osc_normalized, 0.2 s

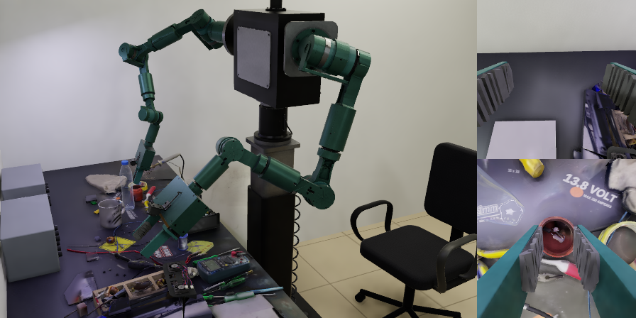R 366 -529 95, 37 -5 -93, -11 -99 0, 27. L 566 452 342, 76 -1 -65, -2 -100 -1, 80. Base. Camera 774 1423 900, -39 -85 -34, -91 42 0

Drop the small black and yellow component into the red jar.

[0.000, 0.000, 0.000, 0.000, 0.000, 0.000, 0.33, 0.000, 0.000, 0.000, 0.000, 0.000, 0.000, -1.00, 0.000, 0.000, 0.000]
